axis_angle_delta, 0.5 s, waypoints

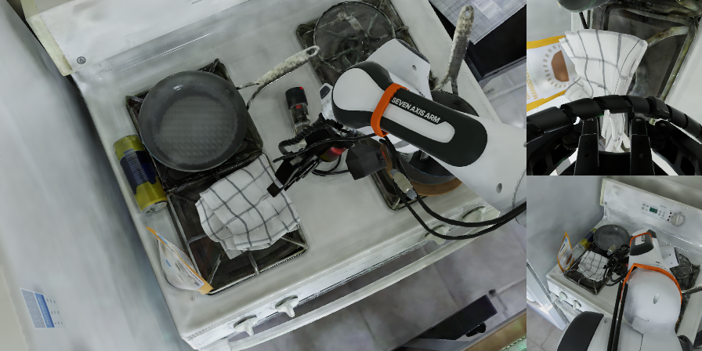R 568 240 76, -16 78 -61, 11 -60 -79, 27. Camera 352 383 1108, 23 -12 -96, -47 -88 0

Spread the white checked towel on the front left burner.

position: 1.0 -4.2 3.9; rotation: -0.54 0.34 -0.77 0.1; gripper: 2.7
